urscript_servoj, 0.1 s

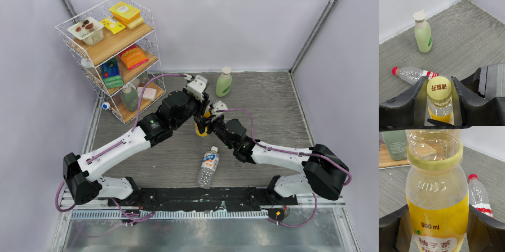R joints 52 77 36 38 16 0, 293 -3 225, 81 59 -4, 59 -81 2, 57. L joints -53 74 70 -6 -15 -1, 289 -6 347, 78 -60 -17, -62 -79 -2, 28. Camera -180 43 959, 50 1 -87, 0 -100 -1
servoj([0.9009, 1.3361, 0.6275, 0.6607, 0.2863, -0.0038]) # right
rq_move(88) # right
servoj([-0.9286, 1.2863, 1.2140, -0.1092, -0.2643, -0.0234]) # left
rq_move(173) # left

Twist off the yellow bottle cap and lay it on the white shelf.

servoj([0.9087, 1.3395, 0.6424, 0.6912, 0.3111, 0.0008]) # right
rq_move(204) # right
servoj([-0.9279, 1.3022, 1.3030, -0.1440, -0.2701, -0.0362]) # left
rq_move(255) # left
